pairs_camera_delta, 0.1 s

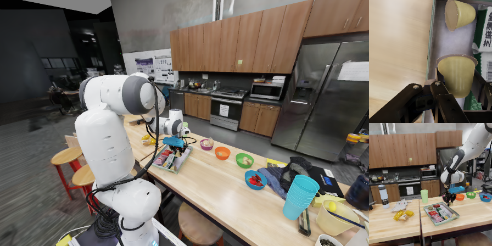R -44 226 913, 3 91 42, -93 -12 34, 35. Camera 701, -5 -90 -44

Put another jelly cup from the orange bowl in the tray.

position x=-15 y=+37 z=+6 rotation rx=+1.3 ry=+3.7 rz=+0.7 grip=-35
